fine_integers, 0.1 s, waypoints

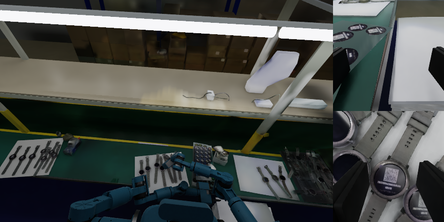R 534 75 54, 27 30 -91, 76 -65 1, 41. L 344 -318 15, 10 -96 -27, -100 -10 0, 72. Camera -73 59 1272, 70 5 -71, 9 -100 3
53435,7475,5389,-26541,-12232,-5667,4093,34436,-31754,1517,14868,-13512,11361,7200

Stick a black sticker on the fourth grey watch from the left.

53721,6219,6406,-26544,-12169,-5656,4086,34426,-31739,1514,14962,-13580,11241,7200
